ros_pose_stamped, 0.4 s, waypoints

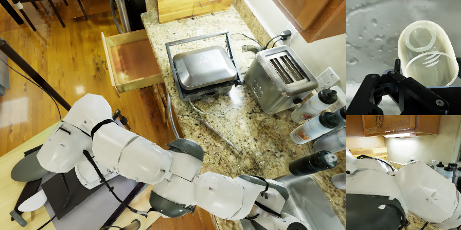R 421 -669 -152, 24 -6 -97, 21 98 0, 74. Camera 90 -339 871, 27 33 -90, 77 -64 0
pose: {position: {x: 0.4207, y: -0.6690, z: -0.1519}, orientation: {x: 0.106, y: 0.986, z: -0.015, w: 0.125}}
gripper: {position: 0.0737}

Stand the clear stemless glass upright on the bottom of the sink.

pose: {position: {x: 0.4193, y: -0.6684, z: -0.1549}, orientation: {x: 0.106, y: 0.987, z: -0.012, w: 0.122}}
gripper: {position: 0.0336}
